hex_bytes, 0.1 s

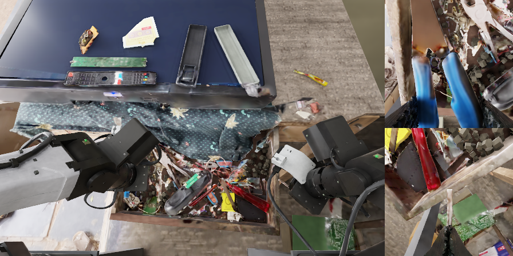R 233 551 109, -11 99 9, 66 1 75, 3. L -148 555 139, 1 98 18, 100 -1 -2, 49. Camera 550, -1 90 44, 100 1 0

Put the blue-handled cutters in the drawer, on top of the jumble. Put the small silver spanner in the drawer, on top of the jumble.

8646F98EE8418266FFFFF7A67F18DE8117E081CE93
